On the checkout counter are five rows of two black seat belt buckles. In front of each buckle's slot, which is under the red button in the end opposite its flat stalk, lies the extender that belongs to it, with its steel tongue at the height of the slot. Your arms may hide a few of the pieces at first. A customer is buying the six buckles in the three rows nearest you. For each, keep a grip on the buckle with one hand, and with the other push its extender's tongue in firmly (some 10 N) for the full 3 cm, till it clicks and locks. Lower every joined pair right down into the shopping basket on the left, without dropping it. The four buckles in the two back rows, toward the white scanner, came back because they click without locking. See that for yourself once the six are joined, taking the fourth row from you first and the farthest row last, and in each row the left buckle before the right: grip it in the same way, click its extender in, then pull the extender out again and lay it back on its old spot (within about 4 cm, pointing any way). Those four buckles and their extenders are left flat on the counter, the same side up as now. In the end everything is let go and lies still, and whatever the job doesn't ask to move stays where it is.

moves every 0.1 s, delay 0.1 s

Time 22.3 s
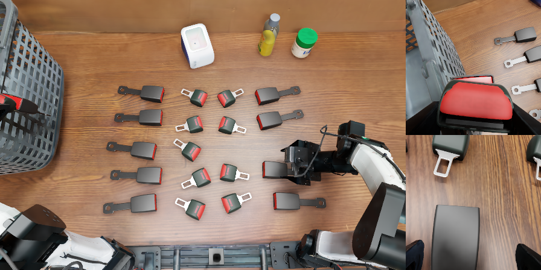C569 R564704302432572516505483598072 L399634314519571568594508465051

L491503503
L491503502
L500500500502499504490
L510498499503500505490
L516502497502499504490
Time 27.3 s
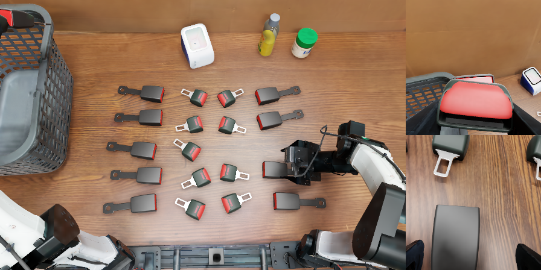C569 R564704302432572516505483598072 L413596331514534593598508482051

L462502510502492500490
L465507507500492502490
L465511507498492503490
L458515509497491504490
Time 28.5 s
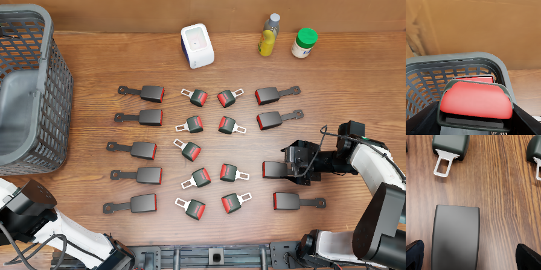C569 R564704302432572516505483598072 L386614342503543590600505495051

L473529504494495501490
L471535505493494501490
L468539506493494501490
L465543507493493502490
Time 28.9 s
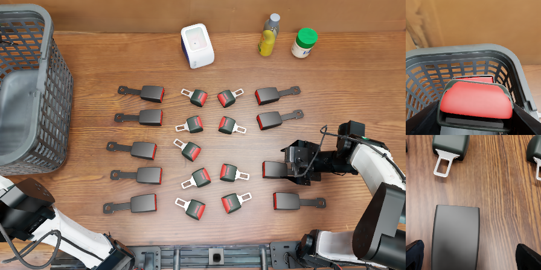C569 R564704302432572516505483598072 L381621344501546589600504496051

L469535504494494502490
L469538503493493501490
L469538504494494502490
L467542506494494502490
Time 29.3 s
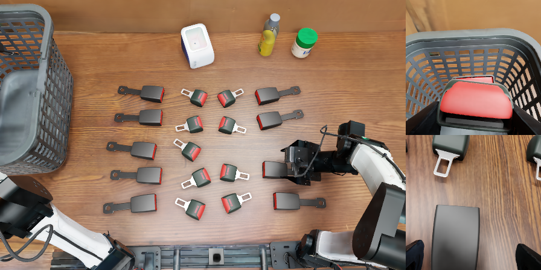C569 R564704302432572516505483598072 L375632347499550586600504499051

L472537503494494501490
L471540502493494501490
L470540502494494502490
L468543503494494503490
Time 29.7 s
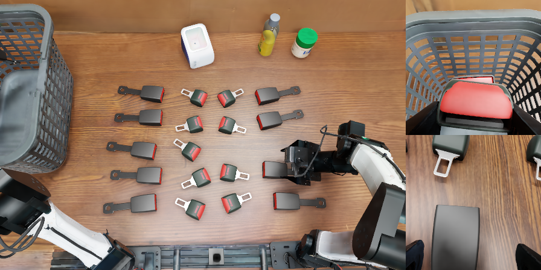C569 R564704302432572516505483598072 L370642350497554584600503501051

L473537500494494502490
L475538499494494501490
L477534499495494501490
L478531499496495502490
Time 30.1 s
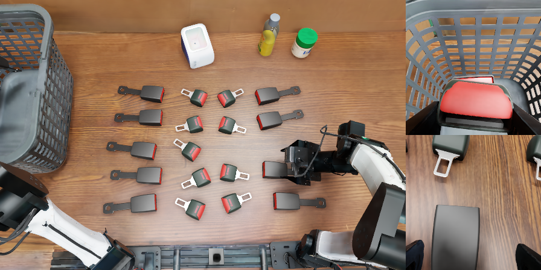C569 R564704302432572516505483598072 L365653351495557582600503504051

L479529497495495501490
L481526496496495501490
L482523495497495502490
L484519494497495503490
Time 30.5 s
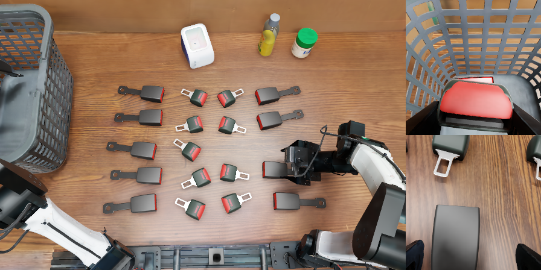C569 R564704302432572516505483598072 L362660352494559581600503505051

L486516492497495503490
L487511492498496503490
L489506491499496504490
L490502490500496504490
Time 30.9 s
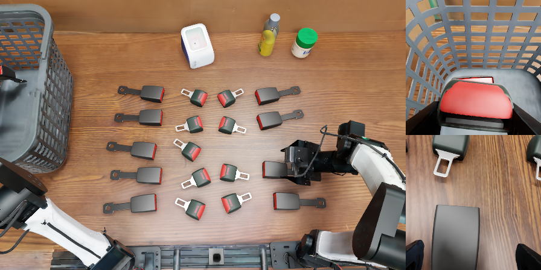C569 R564704302432572516505483598072 L362667352494560580600502506051

L491500488500496504490
L492494488500496505490
L494493489499496504490
L493492490499496504490
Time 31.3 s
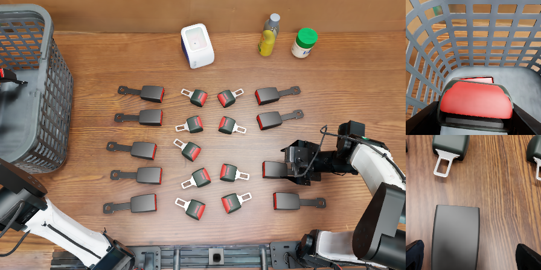C569 R564704302432572516505483598072 L361669352493559580600503506051

L492492491499496504490
L492492491499496504490
L492492491499496504490
L492492492499497504490
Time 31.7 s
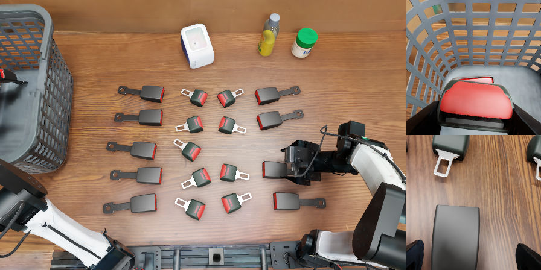C569 R564704302432572516505483598072 L361669351493559580600503507051

L493492494499497504490
L493492495500498503490
L495492496500498503490
L497494497
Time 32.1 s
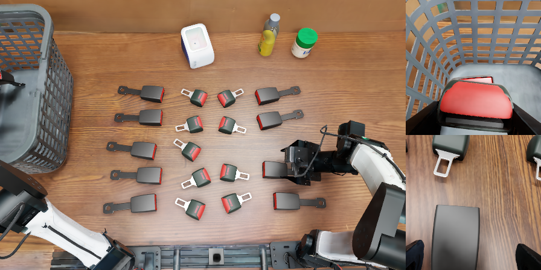C569 R564704302432572516505483598072 L360669350490560579599505509051

L501494500
L504495502
L505496503
L505497503
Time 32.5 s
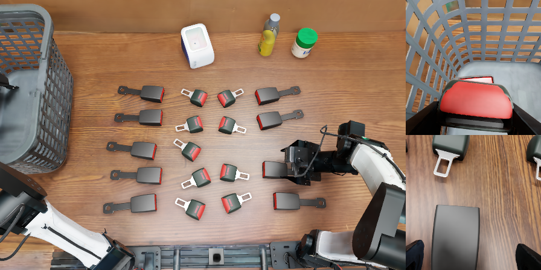C569 R564704302432572516505483598072 L358668348487561578599508511051

L505497503
L506512502500500495490
L506527501498498491490
L506529502499498490490
L506529503499498489490
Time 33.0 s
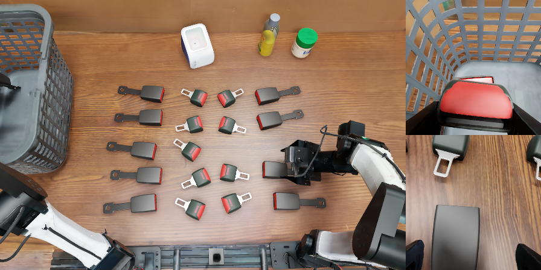C569 R564704302432572516505483598072 L359669348488560579599506511051

L505539491493499490490
L504549478487500492490
L504550478486500493490
L505556473482501494490
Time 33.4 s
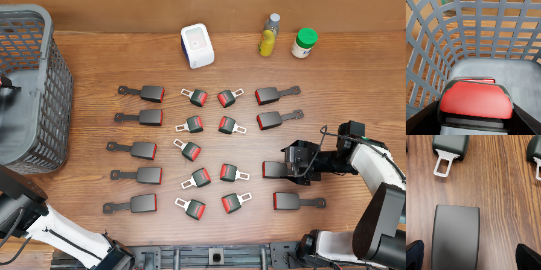C569 R564704302432572516505483598072 L360670346489561579599504511051

L506564465477501495490
L504562467478500495490
L502567465475500496490
L504571462472500497490
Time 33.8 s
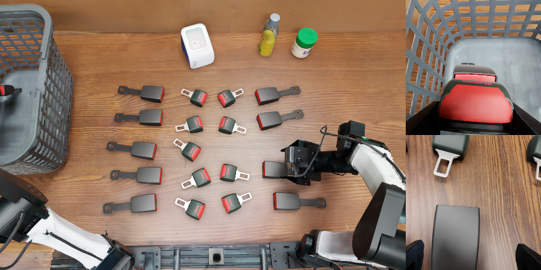C569 R564704302432572516505483598072 L362673340491568573600507506051

L503565469476499497490
L506571472474500497490
L510578473471500496490
L508572476474500496490
